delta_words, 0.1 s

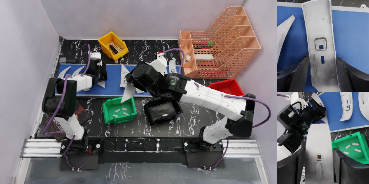R -16 647 428, -35 53 77, 76 65 -10, 45. L -226 898 613, -6 67 74, 100 0 8, 48. Camera 946, 1 87 49, 100 -1 0

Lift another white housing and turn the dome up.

R left 27 down 6 away 19 tipaway 2 ccw 1 close 45 L up 19 tipright 1 close 43
